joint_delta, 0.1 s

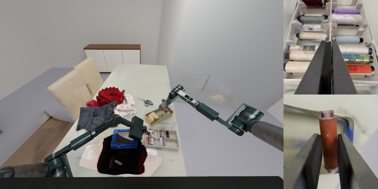R joints -36 76 34 -64 28 75 3, 705 -224 114, 45 -7 -89, 53 -78 33, 14. L joints -109 -91 144 -83 -53 58 51, 463 -55 75, -7 -78 -62, -100 8 1, 0. Torso joints 196. Base. Camera 104 0 780, 76 -1 -66, 0 -100 0

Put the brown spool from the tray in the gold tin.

R478519497561477433498495 B500500500
